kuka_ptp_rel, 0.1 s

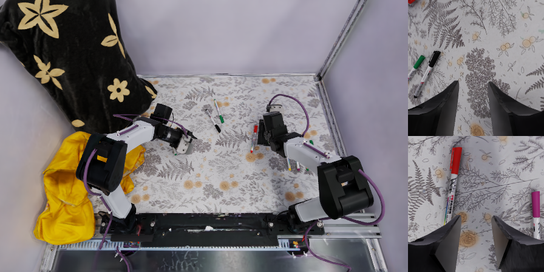R joints 17 83 42 -9 15 17, 339 -233 76, 68 -6 -73, -8 -100 1, 36. L joints -20 99 57 -25 53 98, 309 71 90, -5 -82 -57, -77 40 -50, 33. Camera -170 11 972, 50 2 -87, 0 -100 -2

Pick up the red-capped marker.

R: PTP_REL {A1 1.60, A2 3.03, A3 1.15, A4 1.08, A5 1.31, A6 1.55}
L: GRIP(34.3)
